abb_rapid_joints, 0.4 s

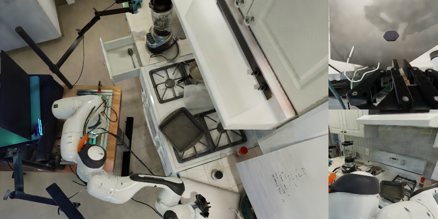R joints -80 71 61 -76 -37 144 -41, 692 -468 93, 60 13 -79, -21 98 0, 12. Camera 457 -399 1404, -1 34 -94, 100 2 0
MoveAbsJ [-79.9,70.7,61.0,-76.5,-36.6,144.1,-41.4], vmax, fine, tool0;
g_MoveTo 11.8;

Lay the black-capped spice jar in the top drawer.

MoveAbsJ [-87.6,68.2,68.2,-87.4,-33.0,140.6,-50.7], vmax, fine, tool0;
g_MoveTo 56.2;
